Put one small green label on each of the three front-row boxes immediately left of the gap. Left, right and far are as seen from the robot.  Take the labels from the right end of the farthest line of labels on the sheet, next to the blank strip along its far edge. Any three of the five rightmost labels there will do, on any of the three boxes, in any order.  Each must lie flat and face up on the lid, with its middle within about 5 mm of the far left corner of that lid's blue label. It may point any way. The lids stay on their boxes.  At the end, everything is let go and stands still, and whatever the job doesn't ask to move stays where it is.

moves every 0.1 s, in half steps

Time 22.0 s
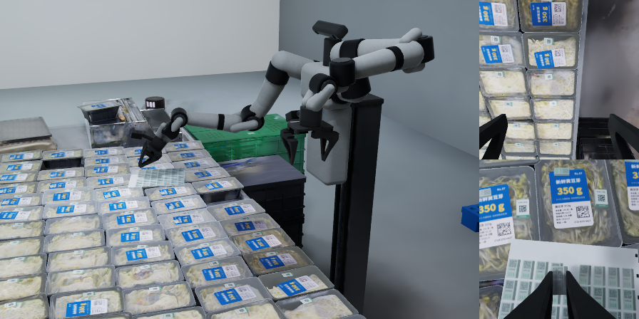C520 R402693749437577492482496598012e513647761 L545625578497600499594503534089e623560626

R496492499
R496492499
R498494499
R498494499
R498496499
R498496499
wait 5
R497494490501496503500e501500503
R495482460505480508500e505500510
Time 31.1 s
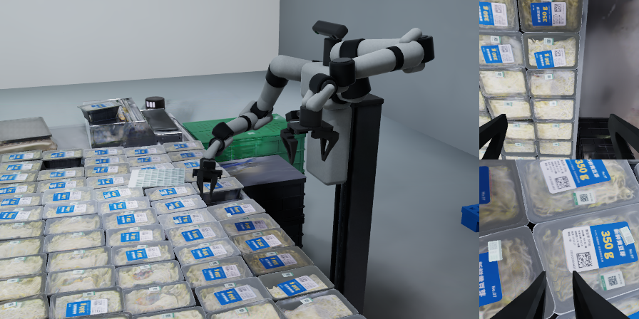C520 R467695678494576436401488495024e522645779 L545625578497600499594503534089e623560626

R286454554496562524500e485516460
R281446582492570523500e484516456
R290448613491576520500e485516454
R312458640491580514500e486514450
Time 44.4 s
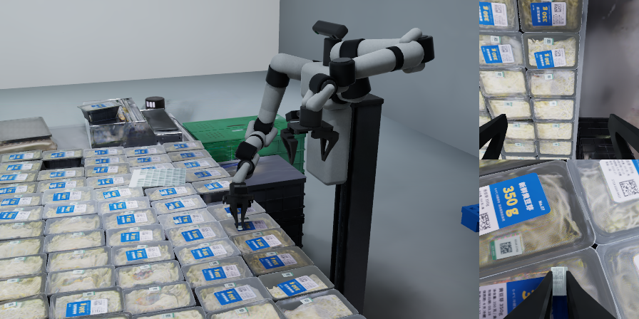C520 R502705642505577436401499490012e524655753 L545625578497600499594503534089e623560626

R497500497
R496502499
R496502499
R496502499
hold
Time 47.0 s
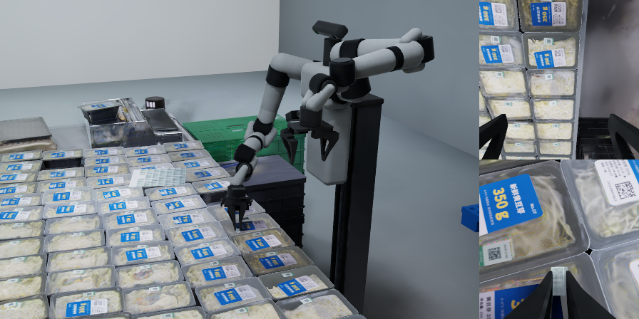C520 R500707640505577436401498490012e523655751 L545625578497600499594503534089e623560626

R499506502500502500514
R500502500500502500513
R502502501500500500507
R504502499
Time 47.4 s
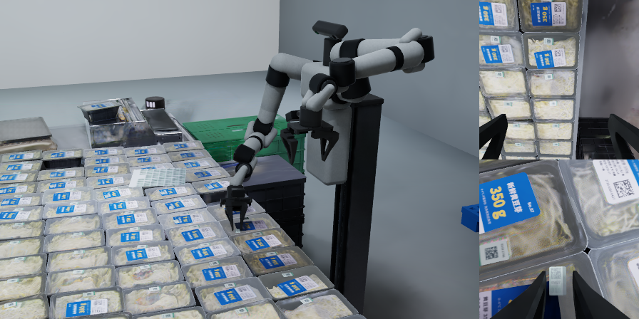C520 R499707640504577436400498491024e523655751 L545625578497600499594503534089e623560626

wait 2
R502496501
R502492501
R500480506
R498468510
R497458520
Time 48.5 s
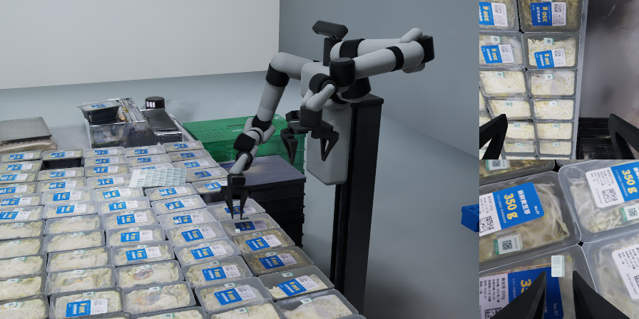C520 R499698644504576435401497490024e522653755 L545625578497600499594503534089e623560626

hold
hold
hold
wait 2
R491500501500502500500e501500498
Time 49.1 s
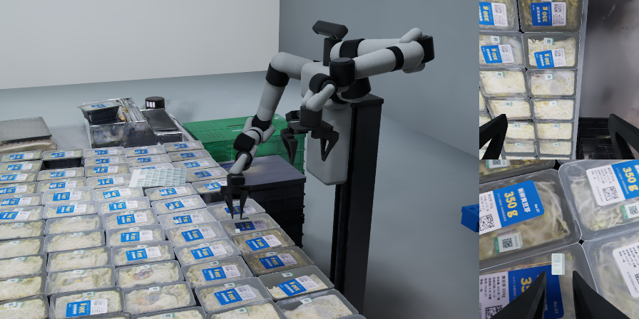C520 R499698644504576436400497491024e521653756 L545625578497600499594503534089e623560626

R461498507501510503500e499500497
R422496514501520504500e495500496
R384496526501528509500e493498495
R353494540500536511500e491498495
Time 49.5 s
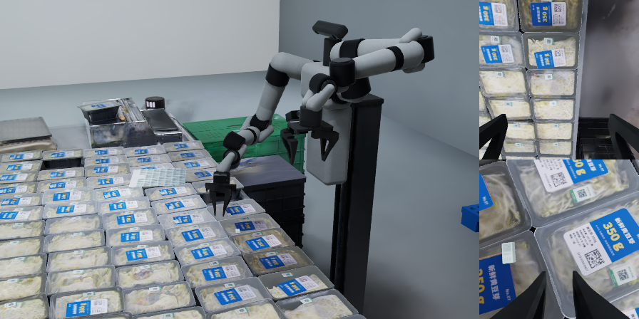C520 R481697649492577437400495506024e520652756 L545625578497600499594503534089e623560626

R333486556500544511500e490498492
R317484580500550513500e489498494
R318482602500552511500e489498494
R321484628499556508500e489496496
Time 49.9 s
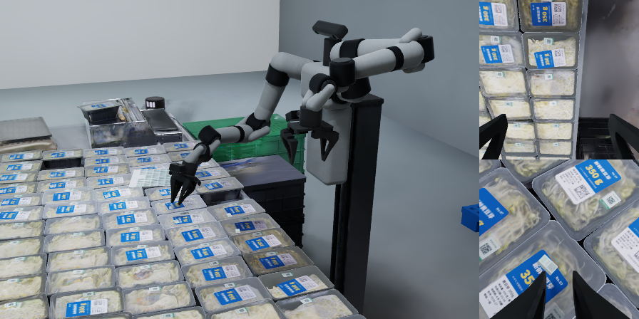C520 R442694669464576445410488542024e518651755 L545625578497600499594503534089e623560626

R331484649500560506500e491496497
R347488668498560506500e491496497
R373492679497560503500e492498497
R399502689498560499500e494498498
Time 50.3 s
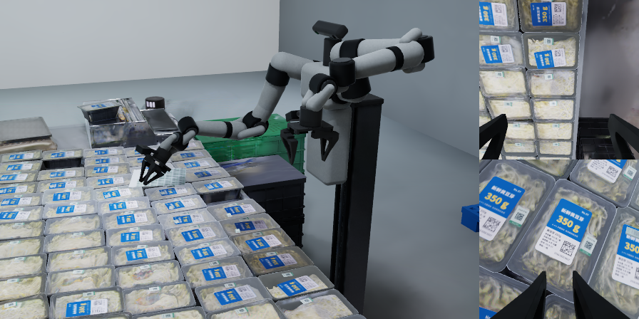C520 R411691706441573466437486577024e516651755 L545625578497600499594503534089e623560626

R426510686497556497500e494498498
R452518678495554496500e496500499
R470522668495550496500e498500499
R491528648494544493500e499500497
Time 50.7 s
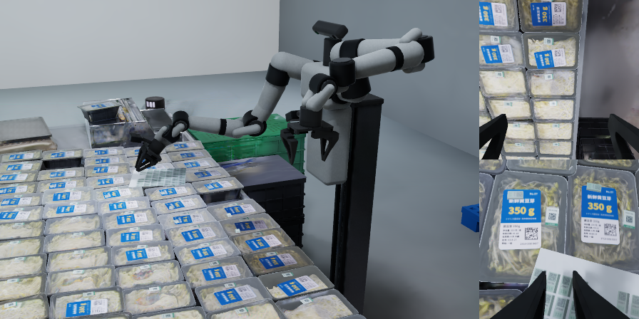C520 R401694744435574487471491595024e515650755 L545625578497600499594503534089e623560626

R505530621494536493500e501500498
R508524595496530494500e501500498
R511522568498522495500e501500498
R508516535499512497500e501502496
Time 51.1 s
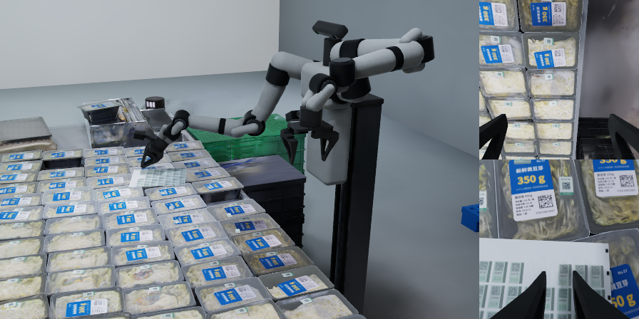C520 R402697763436576496489496599024e515650756 L545625578497600499594503534089e623560626

R503508510e501502496
R504508501
R502506501
R502504501
R502504501
R502504501
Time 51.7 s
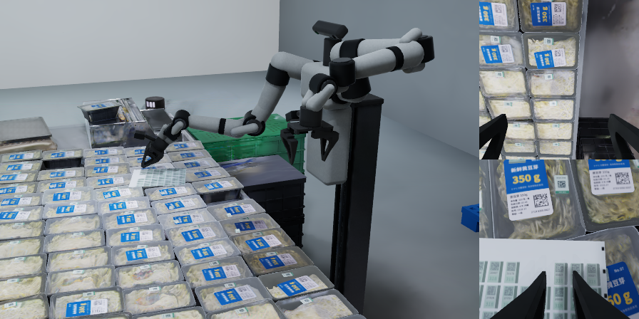C520 R402698763436576497490496599024e515650756 L545625578497600499594503534089e623560626

R500504500
hold
hold
hold
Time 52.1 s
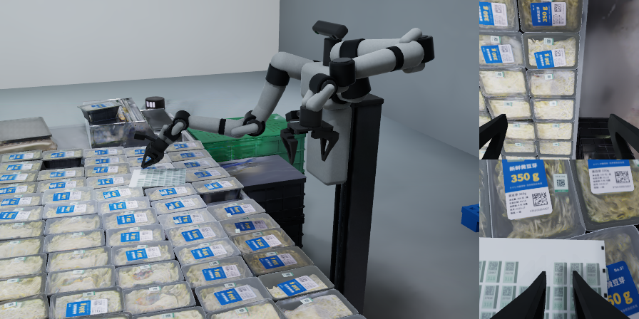C520 R402698764436576497490495599024e515650755 L545625578497600499594503534089e623560626

hold
R498508499
R498514499500502500500
R498512499
R496506501
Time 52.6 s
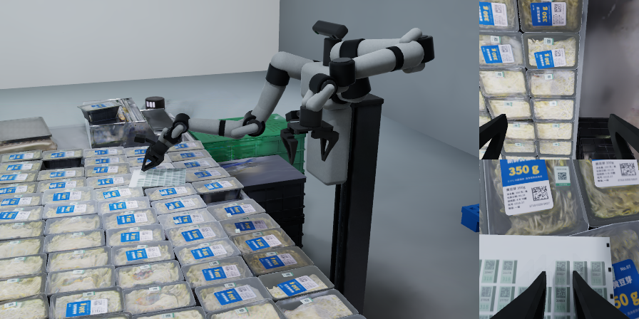C520 R402701763436577498491495599024e515650755 L545625578497600499594503534089e623560626

R494502504
R497506503500502500500
R497506501
R496504501
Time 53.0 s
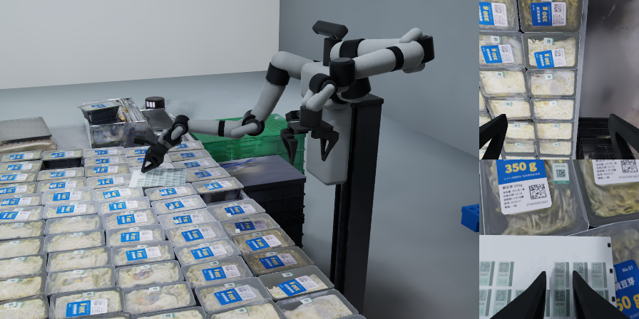C520 R402703763436577498491495600024e514649754 L545625578497600499594503534089e623560626

R495502502
R497500503
hold
R497496501
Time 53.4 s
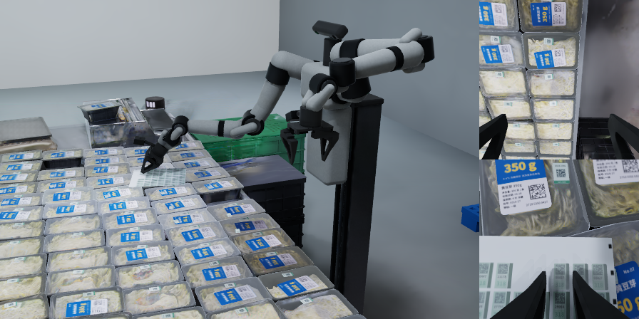C520 R402703763436577498491495600024e514649754 L545625578497600499594503534089e623560626

R497496501
hold
hold
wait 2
R499502502
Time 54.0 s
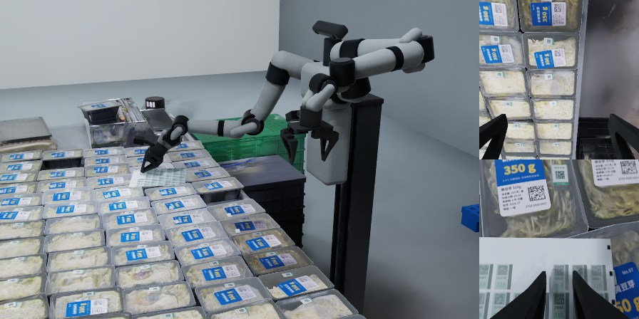C520 R401703764436577498492495600024e514649754 L545625578497600499594503534089e623560626

R497506501
R497510501
R496508501
R497506501
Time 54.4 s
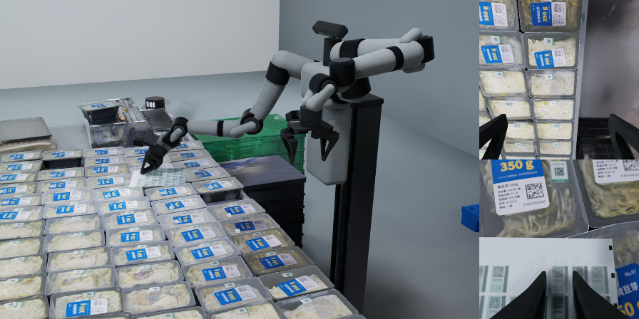C520 R401705764436577498492495600024e513648754 L545625578497600499594503534089e623560626

R498506499
R498506499
R500508500
R500504500
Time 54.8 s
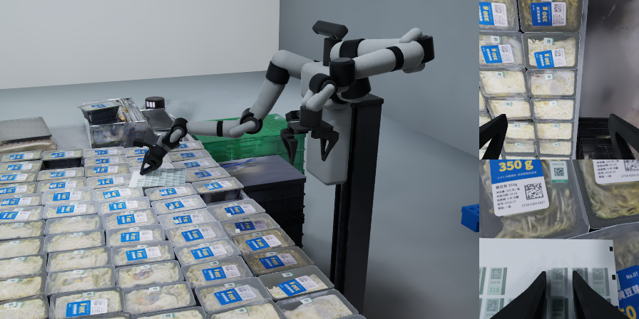C520 R400706764436577498492495600024e512647754 L545625578497600499594503534089e623560626

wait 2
R503504499
R503504499
hold
R501504498
R501508498
R501508498
R503506499
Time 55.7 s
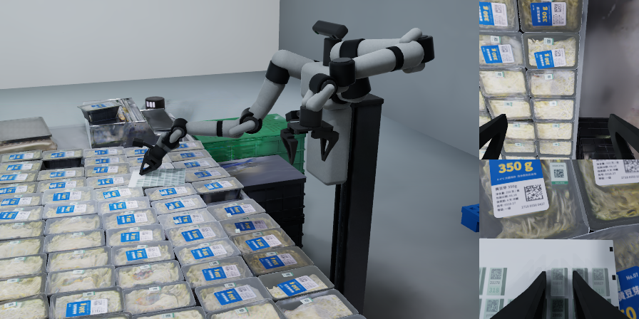C520 R400706764435576498492495600024e512647753 L545625578497600499594503534089e623560626

R504506499498502499495
R504508499498502499495
R503506499500500500495
R505508498501498498495
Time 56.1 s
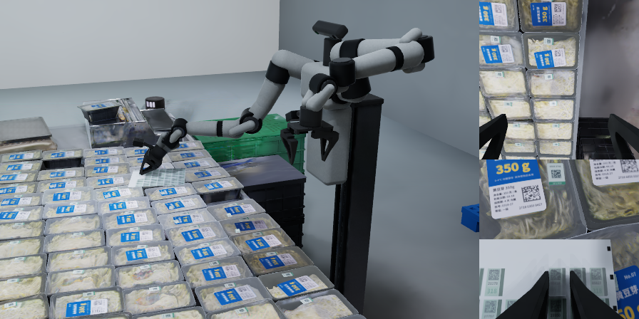C520 R400706764435576499493495600018e512647753 L545625578497600499594503534089e623560626

R505506498499500497495
R504506501501500498495
R504506501501500498495
R501502503500500500495
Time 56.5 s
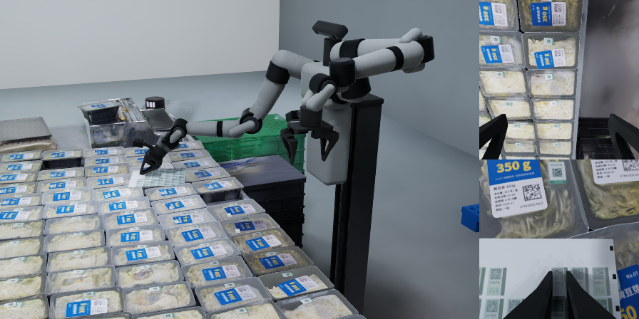C520 R400706764435576499493495600012e512647753 L545625578497600499594503534089e623560626

R502504501500500500495
R502504501500500500495
R501502503500500500495
R496498501500500500509
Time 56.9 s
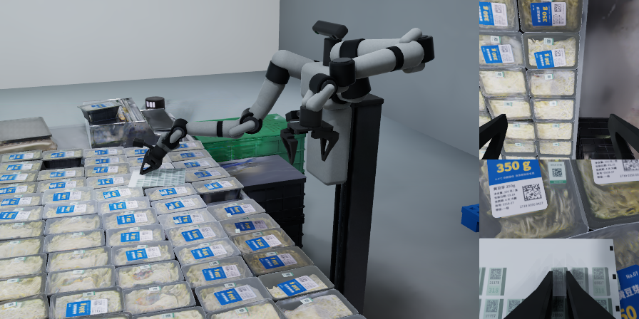C520 R400706764435576499493495600012e512647753 L545625578497600499594503534089e623560626

R492492497
R491484497
R490476498
R490462498
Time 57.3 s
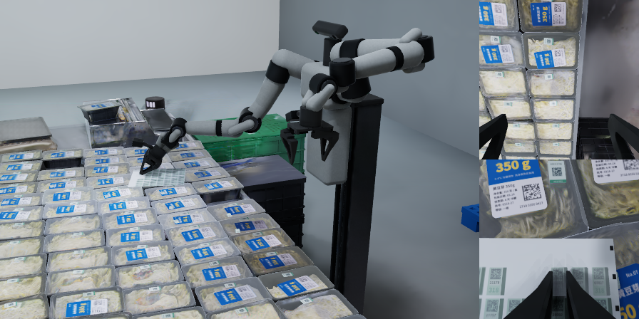C520 R400706764437577499493496600012e512646753 L545625578497600499594503534089e623560626

R488450498
R490442492501496504500
R494442487501492504500
R501446475499486504500
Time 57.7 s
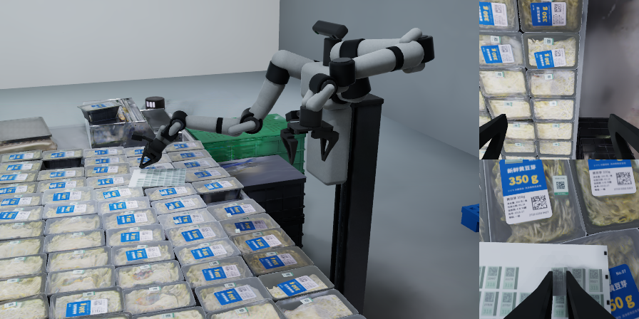C520 R401698763437577497490495599012e513648754 L545625578497600499594503534089e623560626

R507448469499480502500
R501462479501488504500
R494476493
R494486498
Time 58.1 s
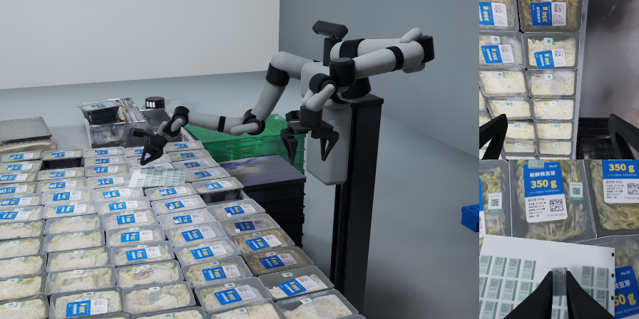C520 R402694759437577493483496599012e515649757 L545625578497600499594503534089e623560626

R492486497
R491482497
R489480496
R491482497
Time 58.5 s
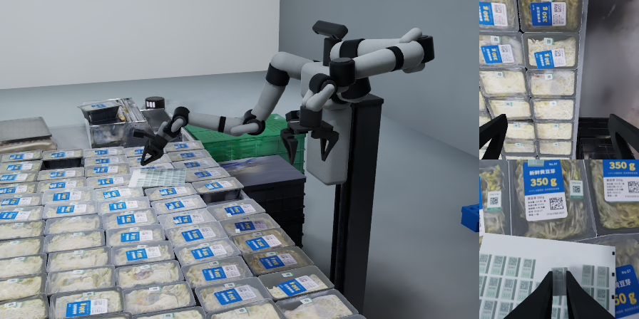C520 R402694759437577493483495599012e515650757 L545625578497600499594503534089e623560626

R492486499
R496492499
hold
hold
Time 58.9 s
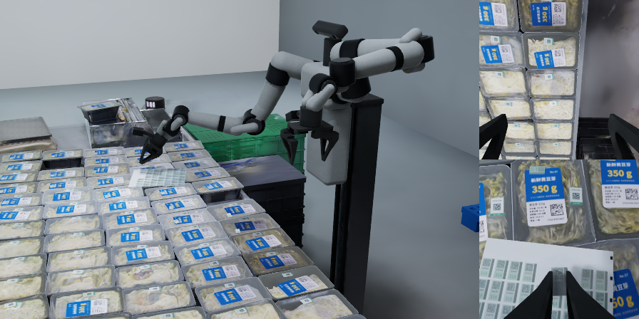C520 R402693759436576493483495598012e515649757 L545625578497600499594503534089e623560626

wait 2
R499502491501496498500e497498501
R497502463498490499500e497498497
R495502420498480499500e495498490
R500508377496470499500e496498482
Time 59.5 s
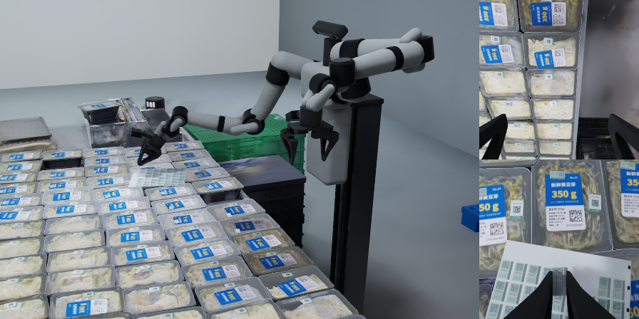C520 R401692749437576487475495597012e514649756 L545625578497600499594503534089e623560626

R508508339496462501500e494498475
R520508311496456501500e496498471
R538508290496450501500e495496468
R557502274494444500500e494494464
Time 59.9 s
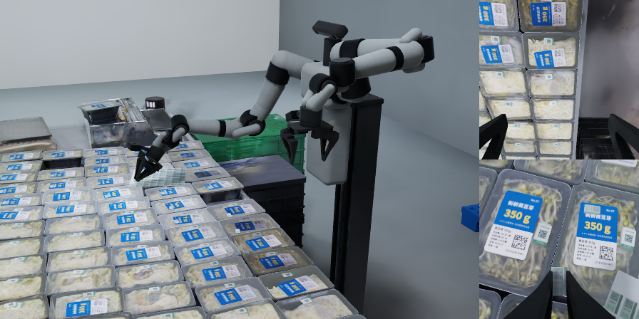C520 R407694709444576466444496583012e513648750 L545625578497600499594503534089e623560626

R581502268494440498500e495492462
R605502270496438499500e495492460
R630502277496436501500e499492461
R653502292498434499500e501492462
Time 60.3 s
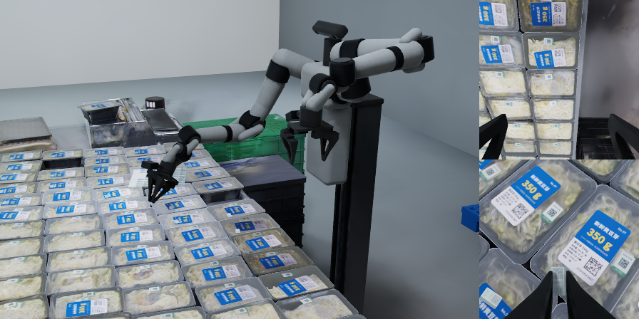C520 R431695662466575443413498550012e513647742 L545625578497600499594503534089e623560626

R670506315498436499500e503492463
R679504337498436499500e504492465
R683508367501440498500e503490467
R682510392502442501500e505490470
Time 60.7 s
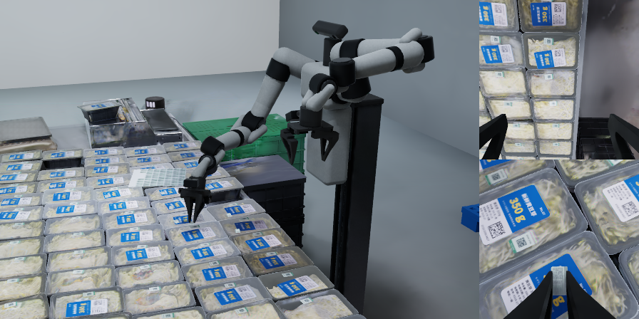C520 R469696630494575434400498506012e514645736 L545625578497600499594503534089e623560626

R673510418502446501500e505492474
R657514443504454499500e506492477
R635514462504460501500e505492481
R611512475504466501500e504494484
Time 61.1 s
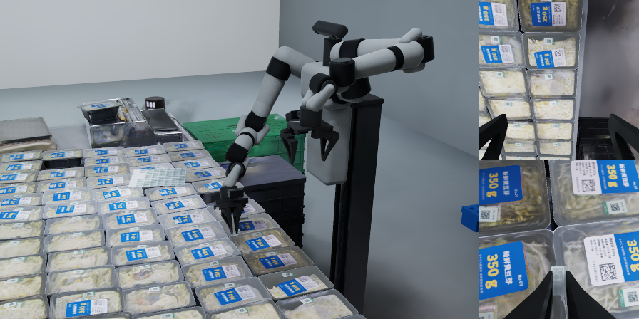C520 R501699619515576437403498474012e515644732 L545625578497600499594503534089e623560626

R579510488504476499500e502496488
R543506494502486501500e500496494
R515504499500494500500e499498497
R504504501
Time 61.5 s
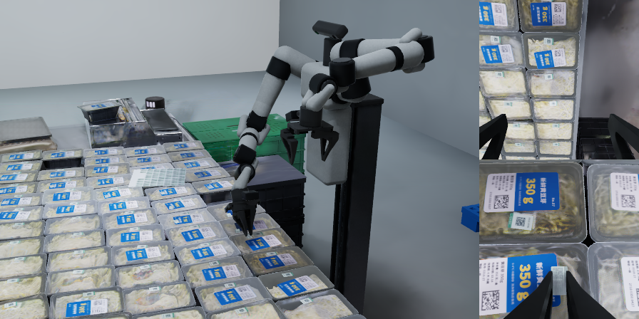C520 R509699617520576438406497466012e515644730 L545625578497600499594503534089e623560626

R499504502
R499504502
R499504502
hold
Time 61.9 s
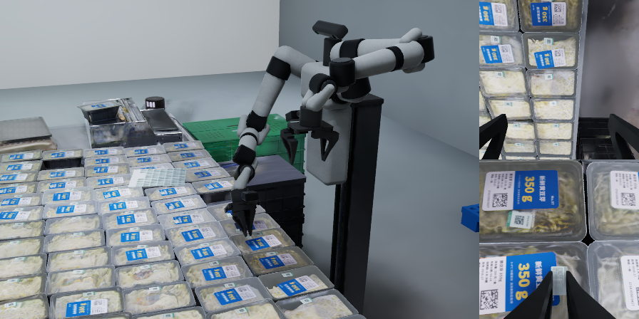C520 R508700617520576439406498466012e515643730 L545625578497600499594503534089e623560626

hold
hold
R508508490
R513514481
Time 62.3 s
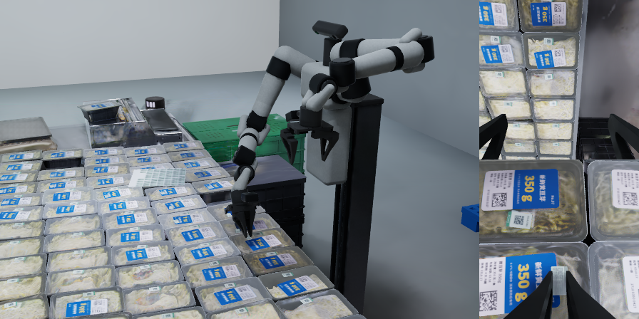C520 R509701617521577439406498466012e516643729 L545625578497600499594503534089e623560626

R516512480
R513510483
R509510486
R508510490
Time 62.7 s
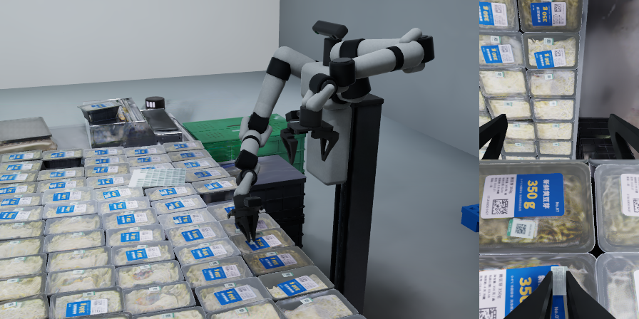C520 R511703614522577439406499465012e517644726 L545625578497600499594503534089e623560626

R506508489
R503508491
R503508491
R505508491
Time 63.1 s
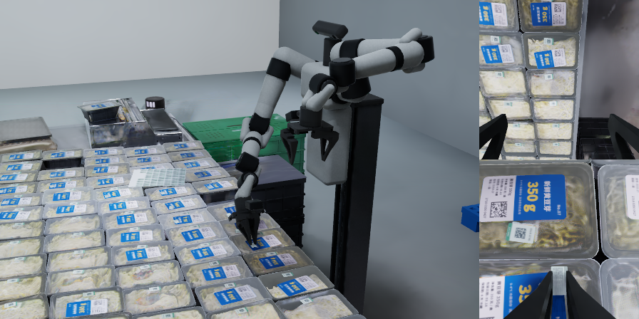C520 R512705612522576439406499465012e518644724 L545625578497600499594503534089e623560626

R505504493
R502502494
hold
hold
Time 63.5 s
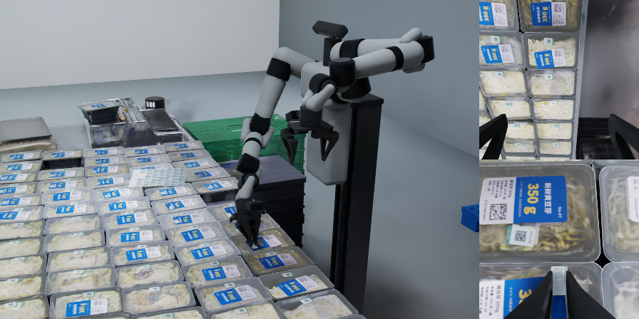C520 R512705612522576439406499465012e518644724 L545625578497600499594503534089e623560626

hold
hold
hold
hold
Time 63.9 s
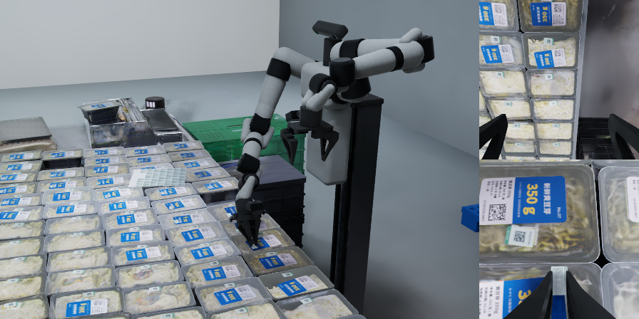C520 R512705611521576439406499465012e519644724 L545625578497600499594503534089e623560626

R499502497
R497506497
R495508496
R495506496
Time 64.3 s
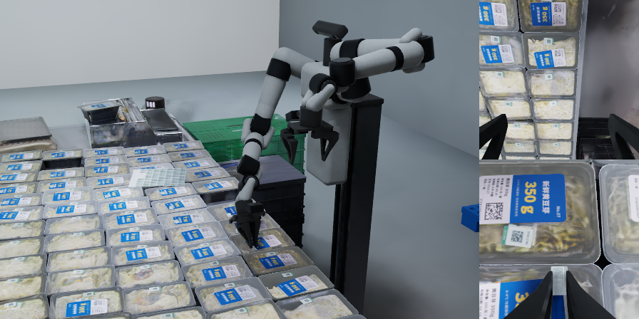C520 R512707611521577439406498465012e519644723 L545625578497600499594503534089e623560626

R497504497
hold
hold
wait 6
R500504500
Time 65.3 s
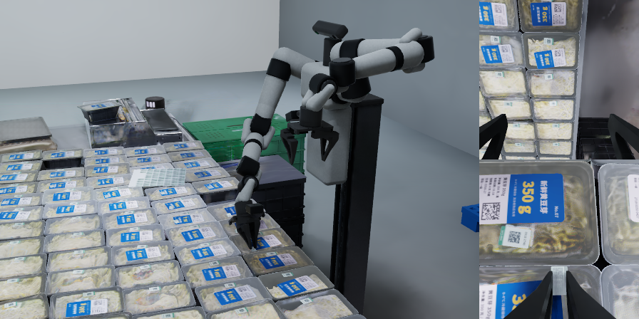C520 R512707611521577439406498465012e519644722 L545625578497600499594503534089e623560626

R500506500
R502504501502500501514
R502500501500500500513
R501498498500500500507
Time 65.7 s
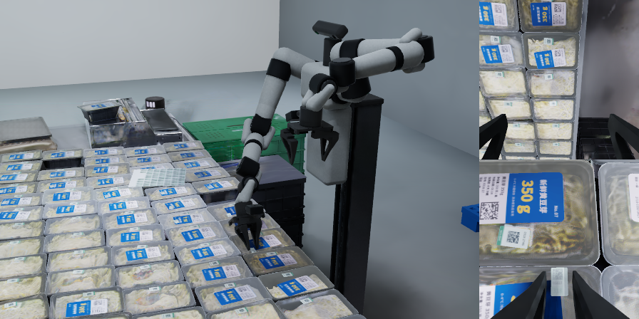C520 R512707610521577439406498465024e519644722 L545625578497600499594503534089e623560626

hold
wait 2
R499496502
R499492502
R501480504
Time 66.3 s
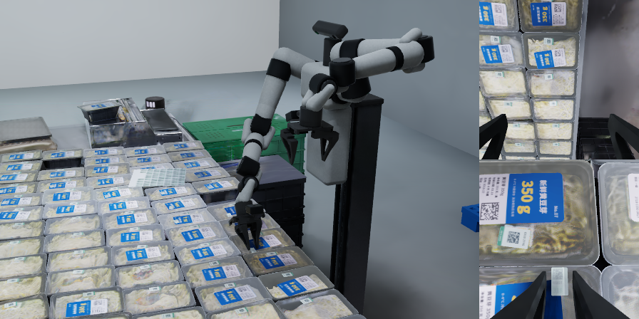C520 R512706610521577439406498466024e519644722 L545625578497600499594503534089e623560626

R497468508
R492460521500500500530
R489460530500500500530
R486450539500498500540
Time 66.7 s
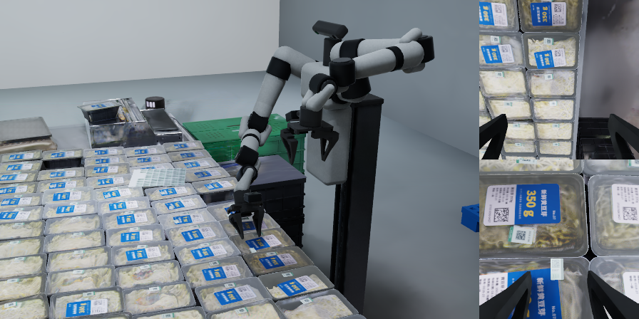C520 R510698614520576438406498466057e516643727 L545625578497600499594503534089e623560626

R484444545502498501539
R488464527502500501526
R496490511502500501509
R502504505
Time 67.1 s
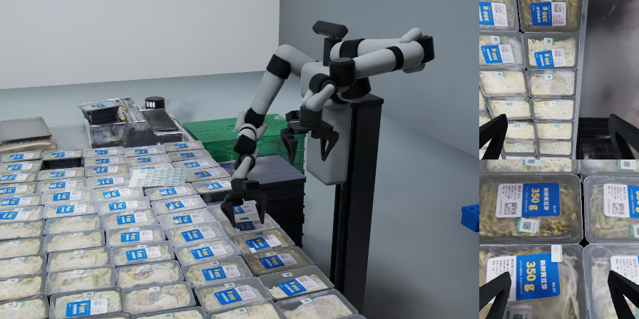C520 R509691618520577439406497466089e513641732 L545625578497600499594503534089e623560626

R504502501
hold
hold
hold
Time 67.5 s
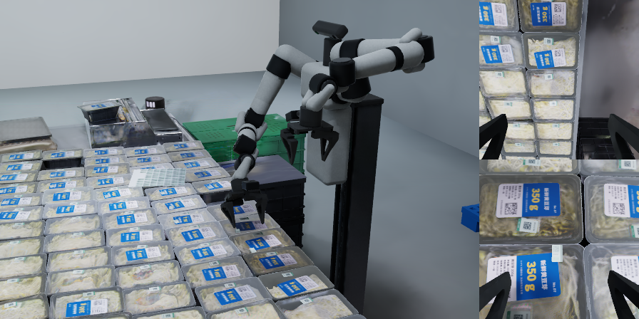C520 R509691618520577439406497466089e513641732 L545625578497600499594503534089e623560626

hold
hold
hold
hold
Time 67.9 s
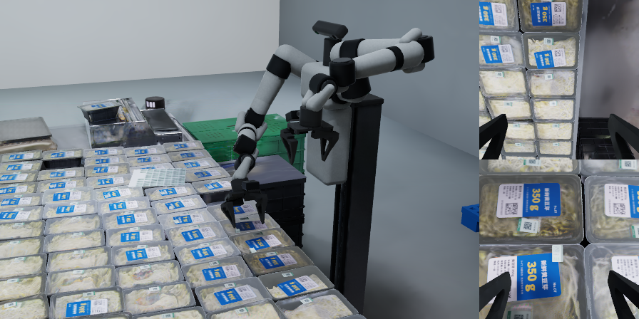C520 R509691618520577439406497465089e513641732 L545625578497600499594503534089e623560626

hold
hold
hold
hold
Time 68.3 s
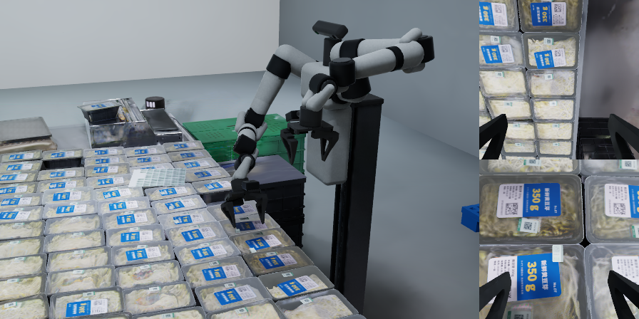C520 R509691618520577439406497465089e513641732 L545625578497600499594503534089e623560626

done
